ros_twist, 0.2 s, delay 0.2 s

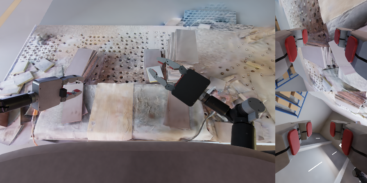R 518 -84 273, 66 75 0, -67 58 -47, 53. L 492 361 121, 65 -31 -69, -62 31 -72, 75. Base. Camera 79 -2 805, 47 1 -88, 0 -100 -1

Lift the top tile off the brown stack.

right_twist: {linear: {x: 0.000, y: -0.003, z: 0.000}, angular: {x: 0.00, y: 0.00, z: 0.00}}
right_gripper: {position: 0.054}
left_twist: {linear: {x: 0.244, y: -0.150, z: 0.038}, angular: {x: -0.01, y: -0.05, z: 0.14}}
left_gripper: {position: 0.076}
cmd_vel: {linear: {x: 0.000, y: 0.000}, angular: {z: -0.01}}
